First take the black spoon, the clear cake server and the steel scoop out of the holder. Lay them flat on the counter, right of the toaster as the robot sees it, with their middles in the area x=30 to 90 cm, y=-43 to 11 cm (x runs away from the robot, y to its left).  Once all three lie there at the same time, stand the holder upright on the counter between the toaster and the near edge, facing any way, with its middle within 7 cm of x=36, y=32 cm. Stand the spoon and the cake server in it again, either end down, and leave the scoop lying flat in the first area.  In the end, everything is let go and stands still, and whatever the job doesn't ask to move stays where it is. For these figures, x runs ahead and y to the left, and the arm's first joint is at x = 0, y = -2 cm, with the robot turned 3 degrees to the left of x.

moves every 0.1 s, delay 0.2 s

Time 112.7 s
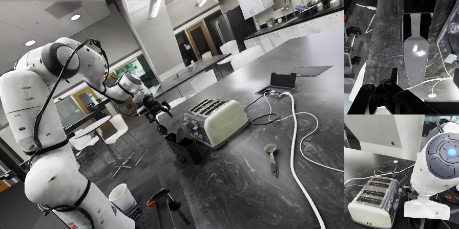C517 R452572461528583452586500550080e409460390

R499502500
R499502500
R499502500
R500502500
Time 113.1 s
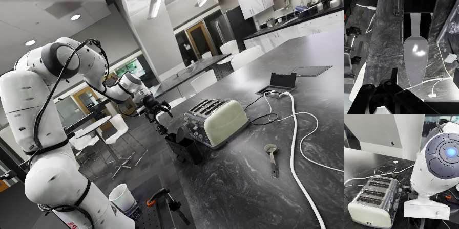C517 R452572461528583452586500550080e409460391

hold
hold
hold
hold
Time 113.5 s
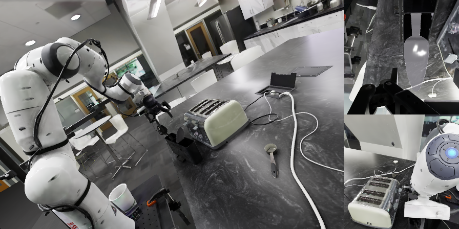C517 R452573461528583451586501550080e409460391

hold
hold
hold
hold
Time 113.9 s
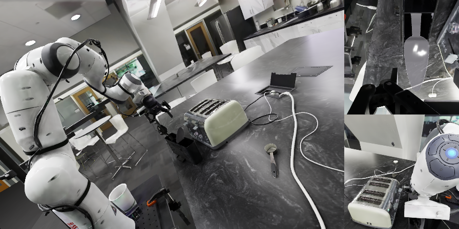C517 R452573461528583451586501550080e409460391

done
